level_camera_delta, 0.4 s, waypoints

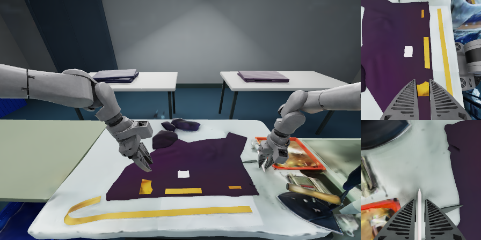R 432 631 518, 2 99 11, -98 0 22, 22. L -140 491 409, 33 94 1, 1 1 -100, 30. Base. Camera 647, -1 54 84, 100 1 0

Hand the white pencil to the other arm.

R501500502500500500501 L505497495499500502501 B500500500
